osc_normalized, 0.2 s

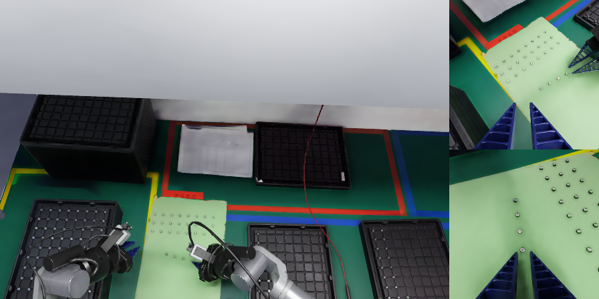R 359 109 26, 23 67 -71, 95 -32 0, 19. L 366 291 159, 54 -45 -71, -64 -77 0, 20. Camera 66 33 1302, 50 -1 -87, 3 -100 2

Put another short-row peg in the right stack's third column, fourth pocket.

[0.003, 0.019, -0.015, 0.000, 0.000, 0.000, 0.64, 0.000, 0.000, 0.000, 0.000, 0.000, 0.000, 0.63]
